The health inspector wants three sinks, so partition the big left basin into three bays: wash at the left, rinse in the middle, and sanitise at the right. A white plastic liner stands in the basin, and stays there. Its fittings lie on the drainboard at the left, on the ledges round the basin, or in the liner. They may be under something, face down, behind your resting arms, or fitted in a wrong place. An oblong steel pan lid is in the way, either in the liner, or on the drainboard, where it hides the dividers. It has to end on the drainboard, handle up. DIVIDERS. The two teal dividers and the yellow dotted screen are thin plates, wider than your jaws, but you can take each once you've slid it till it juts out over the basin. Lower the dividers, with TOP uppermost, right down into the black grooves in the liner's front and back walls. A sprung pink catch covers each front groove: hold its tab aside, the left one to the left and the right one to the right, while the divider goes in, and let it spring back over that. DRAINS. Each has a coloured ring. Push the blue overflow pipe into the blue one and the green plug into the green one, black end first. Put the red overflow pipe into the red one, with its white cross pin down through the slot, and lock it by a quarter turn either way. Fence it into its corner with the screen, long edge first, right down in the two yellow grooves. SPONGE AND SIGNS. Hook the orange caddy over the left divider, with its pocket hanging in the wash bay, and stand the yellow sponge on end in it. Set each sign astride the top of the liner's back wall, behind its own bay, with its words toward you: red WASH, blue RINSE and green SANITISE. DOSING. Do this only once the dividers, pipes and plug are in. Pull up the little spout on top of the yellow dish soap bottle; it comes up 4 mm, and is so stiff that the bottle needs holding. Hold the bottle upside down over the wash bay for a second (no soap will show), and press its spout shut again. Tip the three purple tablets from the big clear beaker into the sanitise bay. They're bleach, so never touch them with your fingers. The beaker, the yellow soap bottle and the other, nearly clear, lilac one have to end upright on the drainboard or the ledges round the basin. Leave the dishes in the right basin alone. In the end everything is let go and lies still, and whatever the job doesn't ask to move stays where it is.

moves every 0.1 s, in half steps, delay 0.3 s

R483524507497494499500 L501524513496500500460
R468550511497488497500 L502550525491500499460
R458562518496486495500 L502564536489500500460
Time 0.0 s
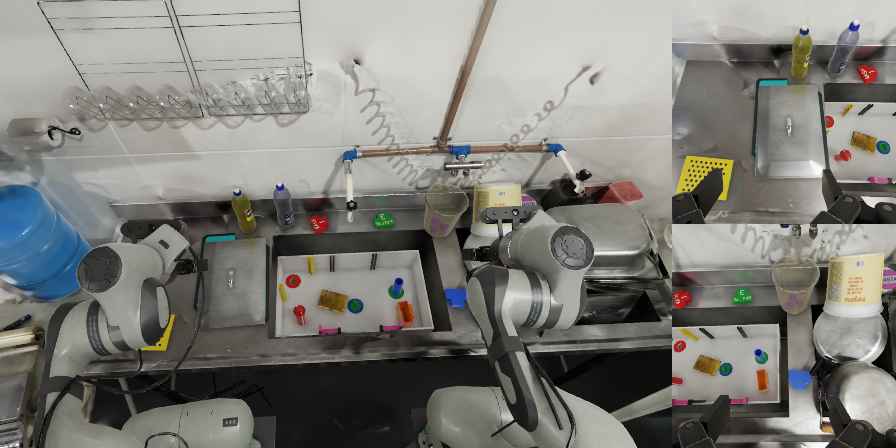C556 R590712373500587549600499502087e578668223 L408713366499587550600498505088e431667218

R473538514497490497500 L505538526494500501465
R475534513497490497500 L502532521494498501475
R469544515497488497500 L503542523491498499484
R458562518495486498500 L501562534489500500495
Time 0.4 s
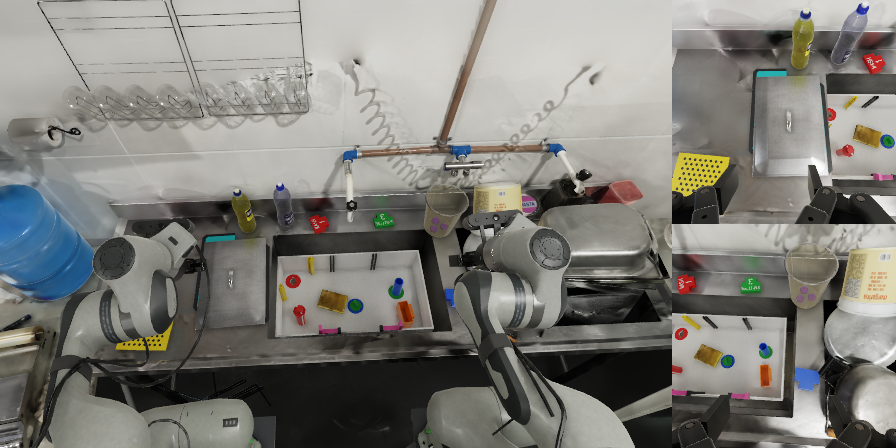C556 R584721374498589546599497510087e581666225 L409723371500590544600498505061e430661224

R473540514497490499500 L501538528
R475534513497490499500 L503532523494500501500
R468542511497488497500 L503542523491498499500
R457562516495486498500 L503562533488498498500
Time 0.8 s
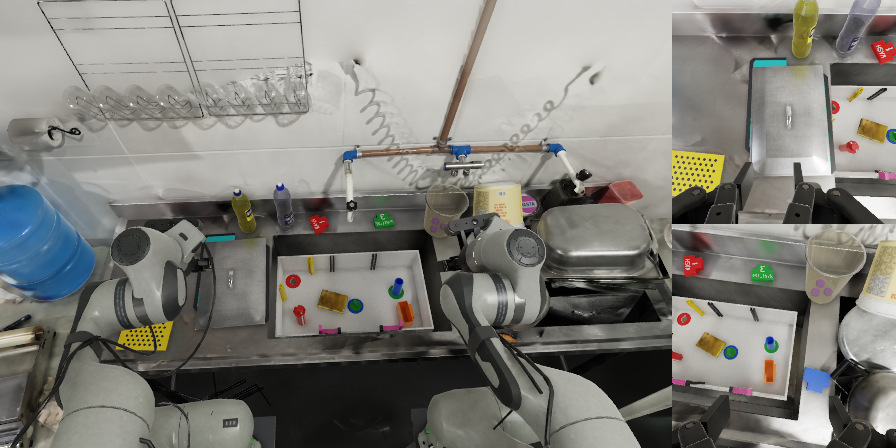C556 R577731377496591542598495519087e583661231 L409733375500593538600498505040e428653234

R472540516497490499500 L504540529
R476534515499490498500 L503532523494500501500
R469542513497488497500 L503542523491500499500
R457562516494486496500 L503562533487500501500
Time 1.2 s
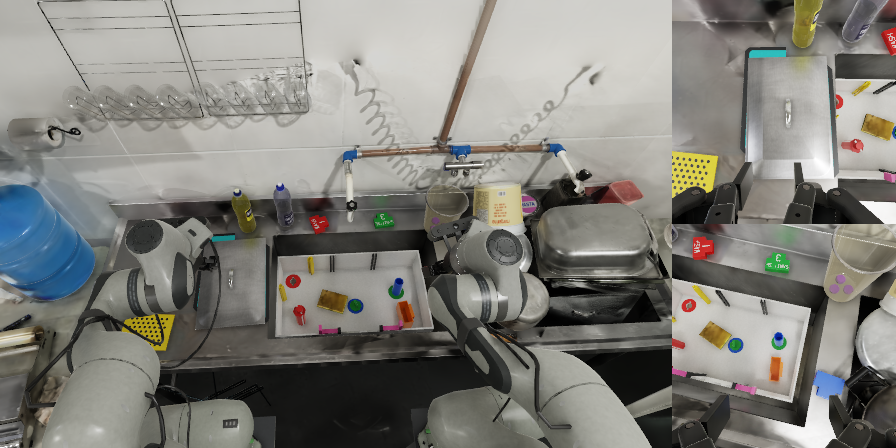C556 R571741379494592539596494527087e585655239 L410743380500595532600498506041e427647247

R472540516497490497500 L502540530494500501500
R475534513497490499500 L503532523494498501500
R468542511497488497500 L501540523491498499500
R457562516495486498500 L503562533489500500500
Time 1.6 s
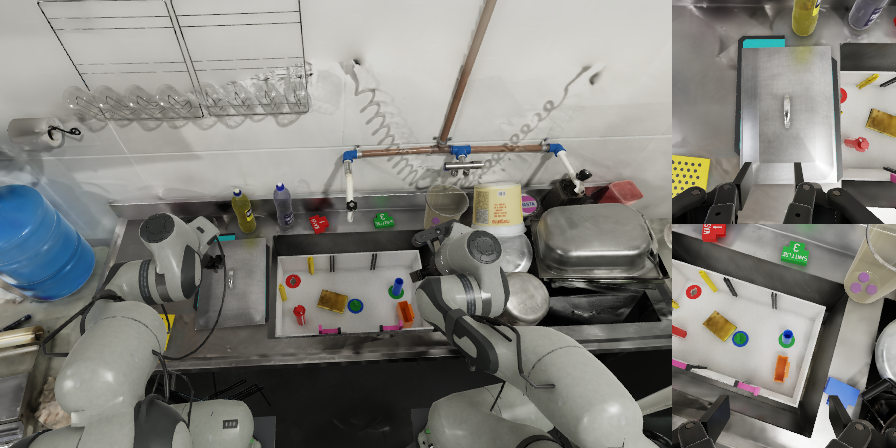C556 R564751382494593535593493536087e586648250 L410753385500597526600499506041e425642261

R472542516497492499500 L502542530494500501500
R476532515497492499500 L503534523494500501500
R469540513497486497500 L503540523491500499500
R458562518494484496500 L503562533489500500500
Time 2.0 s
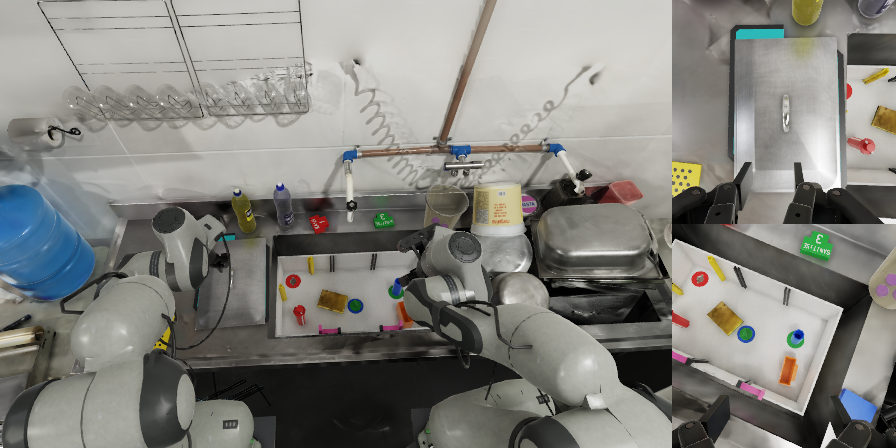C556 R557762384492595532589492544087e584643265 L411764391500598519600499506041e424641277

R473542518497492499500 L504544529494498501500
R476534515497492499500 L501534523494498501500
R468542511497486497500 L501540523491500499500
R457562516494486496500 L503560533487500499500
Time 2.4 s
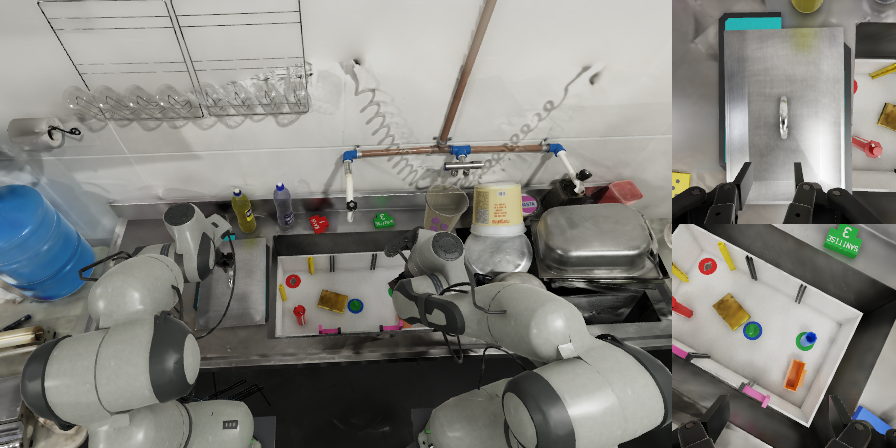C556 R551772387492596528585492552087e580641280 L411774396500599513600499507041e423642291

R473542518497492499500 L503544527493500499500
R474534515497490499500 L504534524494500501500
R468542511497486497500 L501540523492500501500
R458562518494486496500 L503562533489500500500
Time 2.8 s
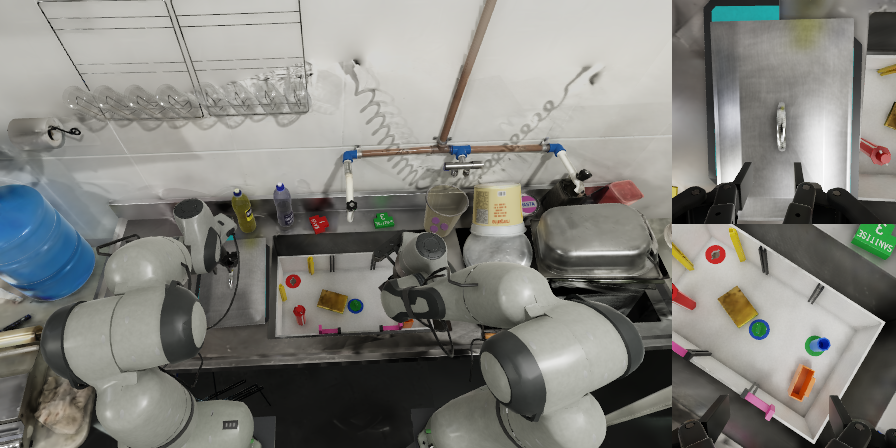C556 R545780389492597525580492559087e576641292 L411782400500600506600500507041e422645303

R473544518497492499500 L503544527493498499500
R476534515497492499500 L500510511
R468542511497488497500 L500490500
R457562516494486496500 L501496497
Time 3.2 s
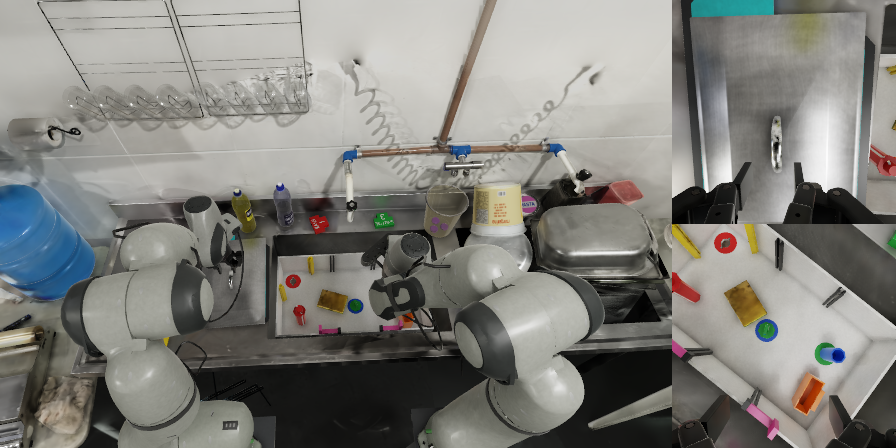C556 R538790391492597521574492566087e569644305 L412792405500600500600500507041e422649314

R471544519497490497500
R477534516497490499500
R469540513497488497500
R459562515494486496500
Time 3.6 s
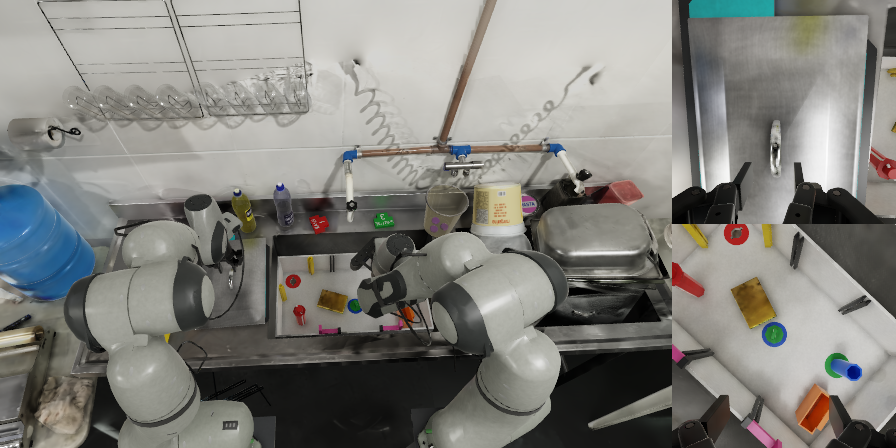C556 R532800393493598517568493573087e563649316 L412792405500600500600500508041e422650316

R472546516497490497500
R476536515497492499500
R471542513497488497500
R457562516494486496500
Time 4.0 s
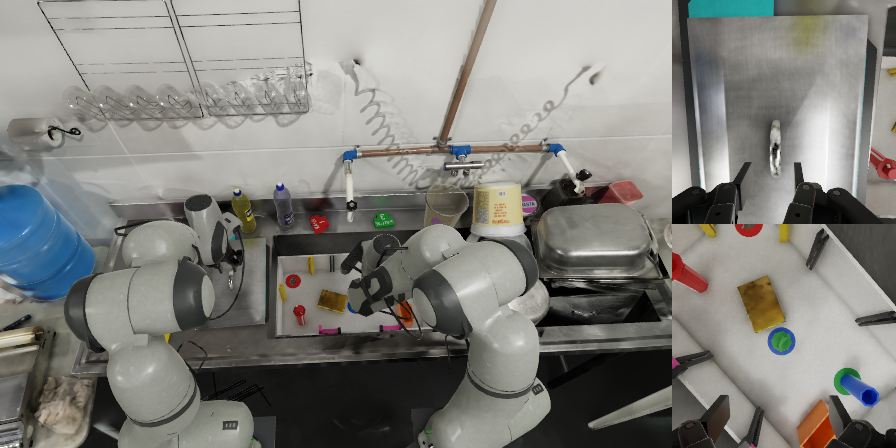C556 R524811396493599513561494579087e557656327 L412792405500600500600500508041e422650316

R470544517497490497500
R474536515497490497500
R471540513497486497500
R459562517494486496500
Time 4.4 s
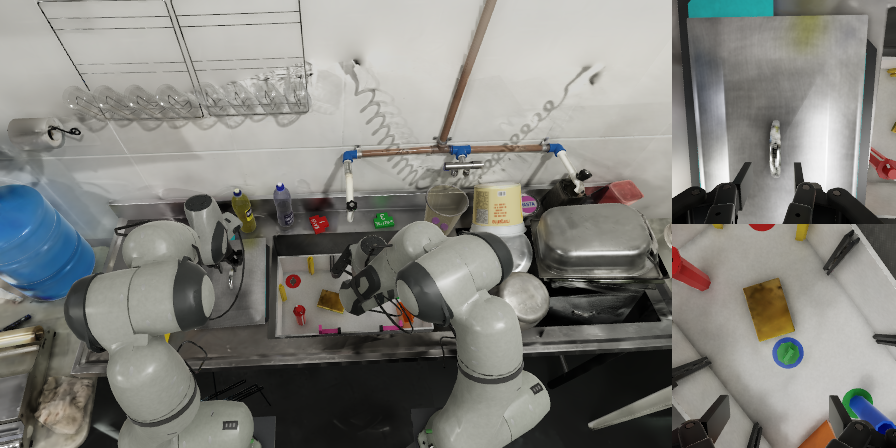C556 R518821398494599509554495584087e551664334 L412792405500600500600500508041e422650316

R471546514497492497500
R474536515497490497500
R469542515497486497500
R461560516496488495500
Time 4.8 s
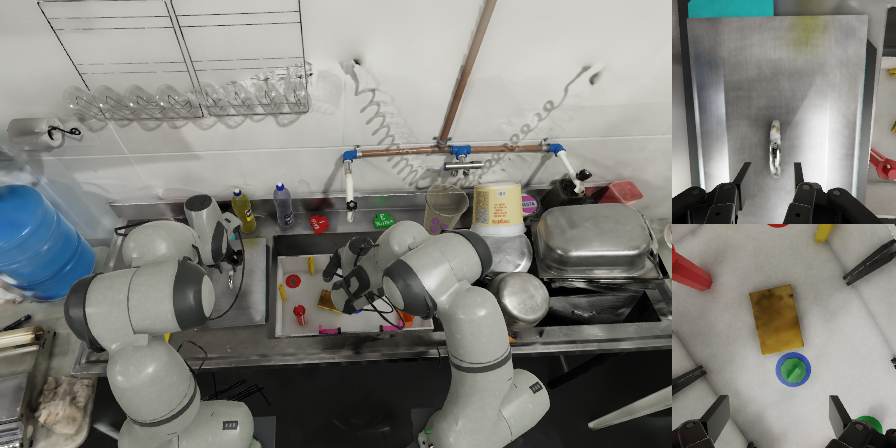C556 R512829400496600506547497588087e547671340 L412792405500600500600500508041e422650316

R471546514497492497500
R479528511497492497500
R483522511497492499500
R481530510497492499500
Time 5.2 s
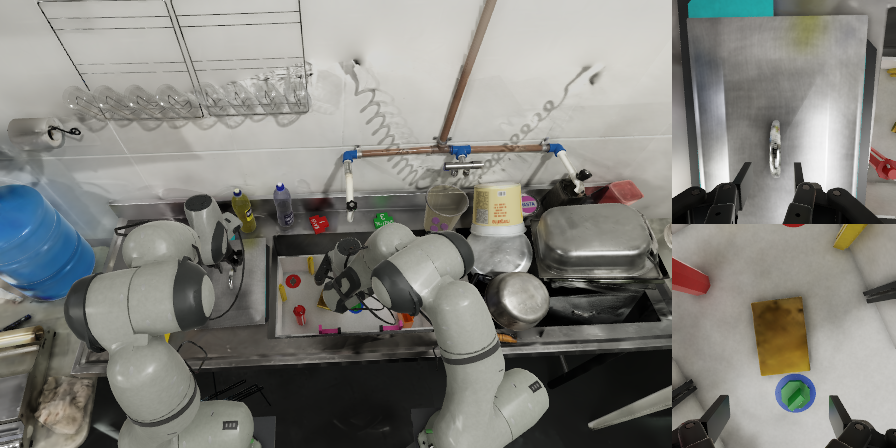C556 R506839402498600503539498592087e543680345 L412792405500600500600500508041e422650316

R484528509499494498500
R488516507499496498500
R490512507
R492514506499496498500
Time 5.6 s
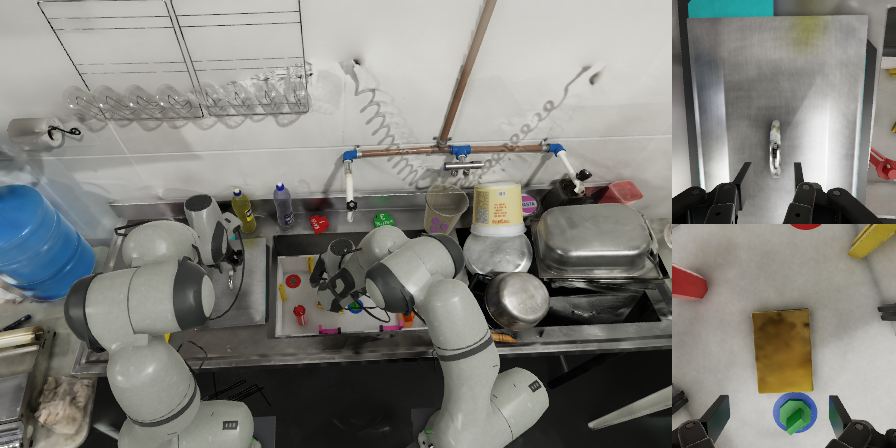C556 R502845404499600501534499594087e540686347 L412792405500600500600500508041e422650316

R492514506
R492512506497496499500
R491512504
R493508505
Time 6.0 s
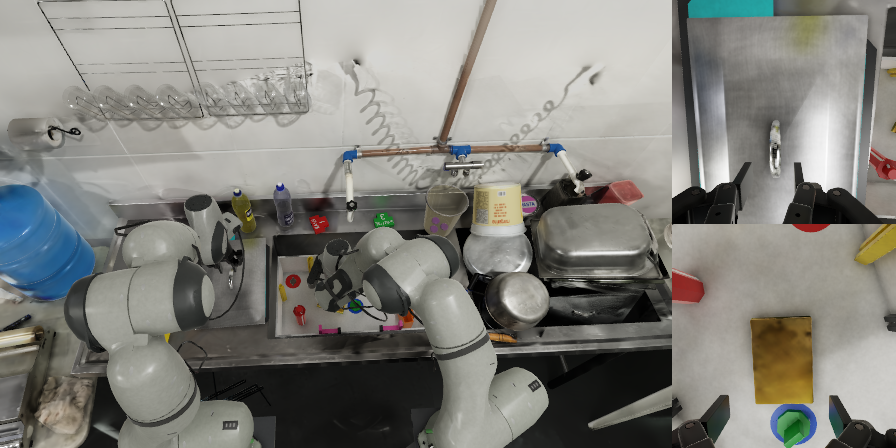C556 R500847405500600500532500595087e539690348 L412792405500600500600500508041e422650316

R497504503
hold
hold
hold
